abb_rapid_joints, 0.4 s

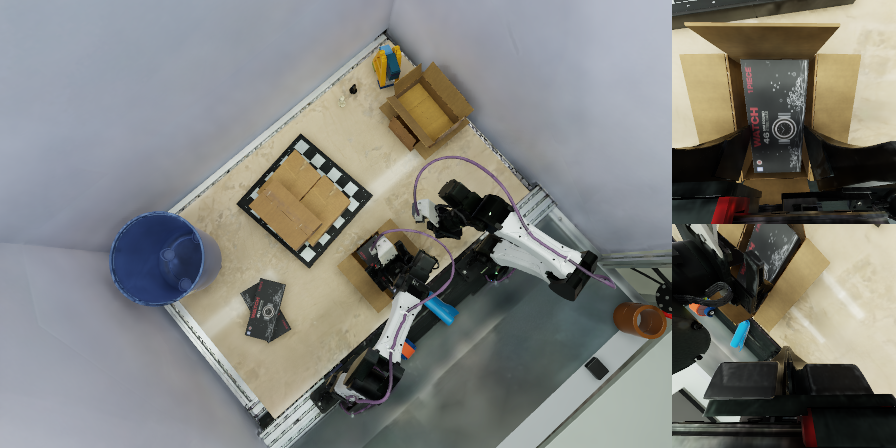R joints 11 60 52 -66 -28 -23, 155 -202 154, 14 51 -85, 65 -69 -31, 0. L joints -72 110 77 -45 -33 -69, 179 -42 60, 56 1 -83, 0 -100 -1, 80. Camera 276 84 1353, 8 -7 -99, -66 -75 0
T_ROB_R: MoveAbsJ [11.3,59.9,52.3,-66.0,-28.3,-23.5], vmax, fine, tool0;
T_ROB_R: g_MoveTo 0.0;
T_ROB_L: MoveAbsJ [-72.1,110.1,76.9,-45.1,-32.7,-69.2], vmax, fine, tool0;
T_ROB_L: g_MoveTo 80.3;

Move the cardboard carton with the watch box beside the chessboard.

T_ROB_R: MoveAbsJ [11.3,59.9,52.3,-66.1,-28.3,-23.5], vmax, fine, tool0;
T_ROB_L: MoveAbsJ [-71.1,111.7,74.9,-42.1,-30.1,-67.9], vmax, fine, tool0;
T_ROB_L: g_MoveTo 71.4;
